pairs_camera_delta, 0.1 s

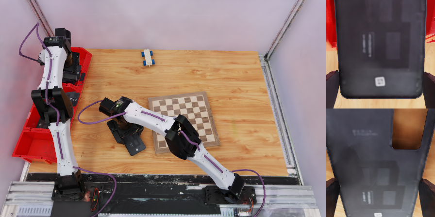R -147 128 1037, -7 39 92, 85 -45 26, 76. L -416 -175 1092, -32 24 92, 4 -96 26, 76. Camera 992, 1 -49 -87

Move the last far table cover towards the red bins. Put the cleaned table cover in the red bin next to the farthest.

R: position x=+1 y=+0 z=-1 rotation rx=-0.2 ry=-0.1 rz=+0.1 grip=-13 | L: position x=+0 y=+7 z=+17 rotation rx=-2.1 ry=+0.1 rz=-0.1 grip=-13
